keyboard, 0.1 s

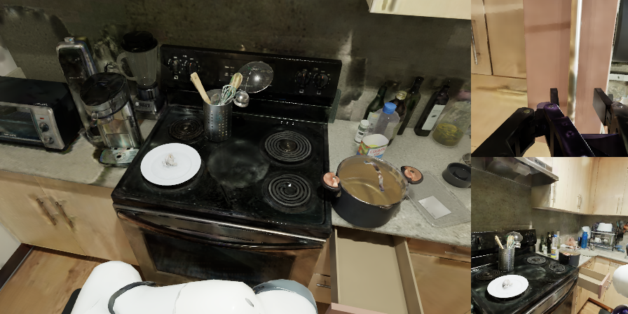R 417 946 215, 19 28 94, 5 -96 28, 41. Camera 877, 0 69 73, 100 -1 0

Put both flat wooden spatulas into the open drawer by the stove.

> a9 r17 w4 q2 l2 x1
